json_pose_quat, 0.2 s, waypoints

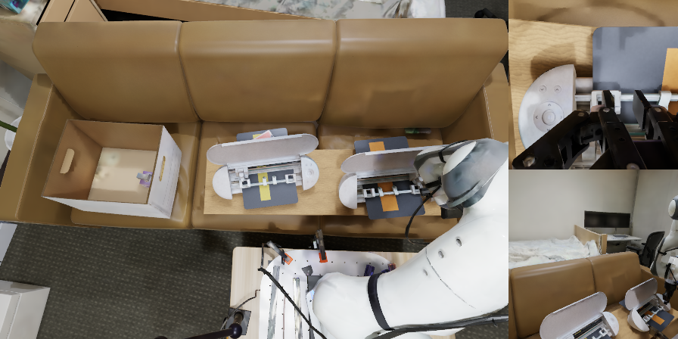R 339 -400 191, -1 -2 -100, -9 100 -2, 26. Camera 155 203 1242, 26 4 -96, 0 -100 -4
{"arm": {"position": [0.339, -0.400, 0.191], "rotation": [0.003, 0.044, -0.999, 0.009], "gripper": 0.026}}

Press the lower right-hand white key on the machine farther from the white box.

{"arm": {"position": [0.329, -0.469, 0.179], "rotation": [0.002, 0.049, -0.999, 0.002], "gripper": 0.000}}
